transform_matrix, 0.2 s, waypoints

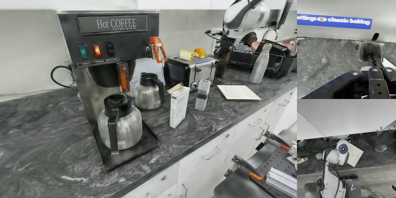R 580 -160 179, 26 -1 -97, 3 -100 2, 0. Camera 49 634 426, 75 -43 -49, -51 -86 -3
matrix: 0.965 0.033 0.262 0.580 0.036 -0.999 -0.006 -0.160 0.261 0.015 -0.965 0.179; gripper: 0.000

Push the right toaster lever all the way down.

matrix: 0.968 0.038 0.247 0.588 0.041 -0.999 -0.005 -0.162 0.246 0.015 -0.969 0.178
